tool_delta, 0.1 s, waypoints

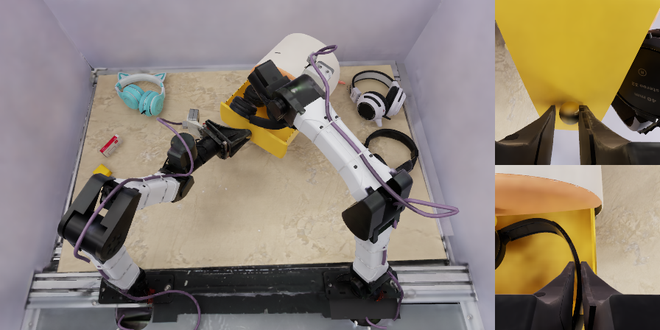R 116 678 439, 39 71 58, 78 7 -62, 7. L -18 739 416, 71 12 70, 8 -99 9, 22. Camera 898, -1 92 40, 100 1 0

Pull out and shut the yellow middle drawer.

R501504500500502500493 L499496500501500500478
